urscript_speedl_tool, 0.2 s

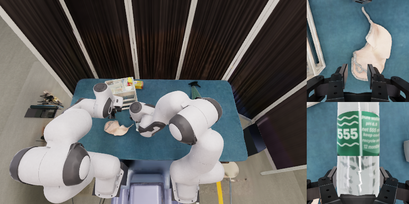R -98 1123 460, 0 99 16, 98 3 -18, 58. L -270 1016 466, 0 100 0, 0 0 -100, 31. Camera 1187, 0 87 48, 100 0 0

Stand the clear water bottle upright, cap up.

speedl(in_tool([0.011, -0.002, -0.060, -0.01, -0.49, 0.16]), a=5) # right
rq_move(201) # right
speedl(in_tool([0.000, 0.001, 0.002, 0.00, 0.00, 0.00]), a=5) # left
rq_move(162) # left
